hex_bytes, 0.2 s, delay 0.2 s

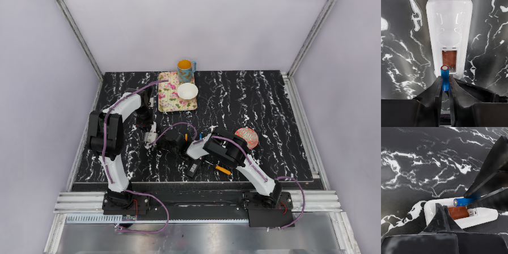R -219 919 462, -92 21 33, 22 -41 88, 0. L -226 898 507, -1 100 8, 100 1 0, 9. Camera 958, -1 86 50, 100 1 0

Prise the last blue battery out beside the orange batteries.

95C8987CB79C8A77F9FFF7FD800808800800800FFF
